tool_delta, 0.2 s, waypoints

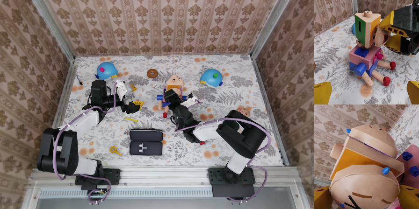R 58 800 508, -17 13 98, 50 87 -2, 70. L -111 772 482, 88 28 38, 41 -6 -91, 82. Camera 958, -2 87 49, 100 3 0

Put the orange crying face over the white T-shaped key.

R499500500500501500459 L498495495506501507501
